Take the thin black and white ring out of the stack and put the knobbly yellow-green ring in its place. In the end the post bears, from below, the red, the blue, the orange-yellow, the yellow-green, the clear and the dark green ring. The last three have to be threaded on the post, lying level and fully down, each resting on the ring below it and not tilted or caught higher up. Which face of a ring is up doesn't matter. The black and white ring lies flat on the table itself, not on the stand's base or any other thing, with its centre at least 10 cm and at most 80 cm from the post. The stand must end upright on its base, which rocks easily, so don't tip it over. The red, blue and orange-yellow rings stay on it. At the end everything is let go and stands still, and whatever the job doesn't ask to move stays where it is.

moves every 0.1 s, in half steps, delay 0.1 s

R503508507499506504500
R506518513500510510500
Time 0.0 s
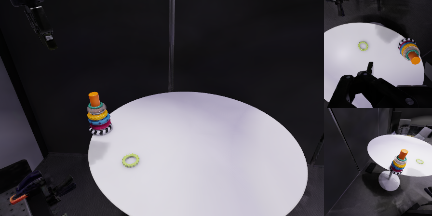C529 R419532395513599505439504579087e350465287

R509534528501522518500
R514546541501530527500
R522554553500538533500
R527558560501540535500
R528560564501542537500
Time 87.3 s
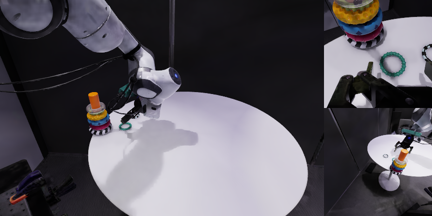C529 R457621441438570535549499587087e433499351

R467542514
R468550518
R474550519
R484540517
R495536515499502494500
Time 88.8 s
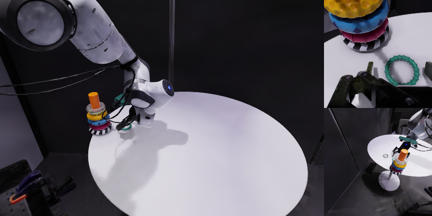C529 R450632443437569535549501587087e434504353

R508514514
R508514512
R506514511
R505510507
R506506503
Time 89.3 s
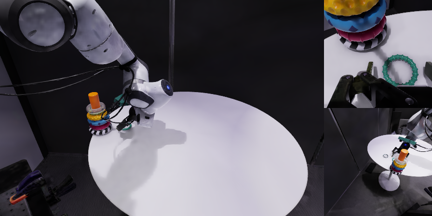C529 R450633444438570536550500587087e434505354

R506504499
R505500497
hold
hold
hold
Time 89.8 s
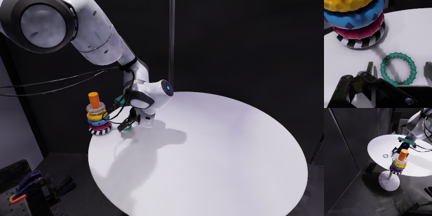C529 R451634445439571536550499587087e434506355

hold
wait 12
R498498500500500502460
R498498500500500502460
R500498500500500500460
R502498500500500500460
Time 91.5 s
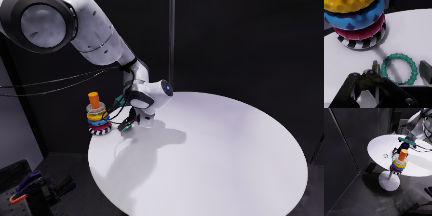C529 R450634445439570535550500587069e434506355

R502498500500500500460
R500500500500500500460
R500500500500500500460
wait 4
R500478500
R500456500
R496414499
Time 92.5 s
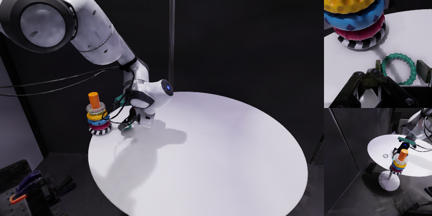C529 R451633445438570536549499587064e433503354

R493380495
R486358489
R479346482
R475346479
R474348477
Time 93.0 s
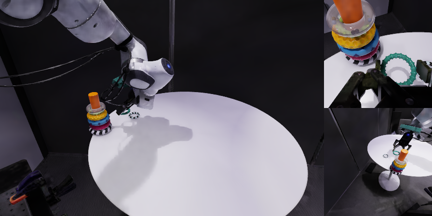C529 R450611447438570536549498587064e428493350

R470352474
R468356474
R442380471
R419404468
R404452469
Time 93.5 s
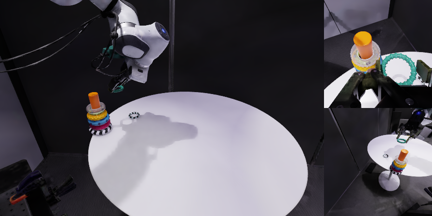C529 R445583445438570536549498587064e418478343

R404488469
R417512474
R439522480496506497490
R456522487499506496490
R467520492499504494490
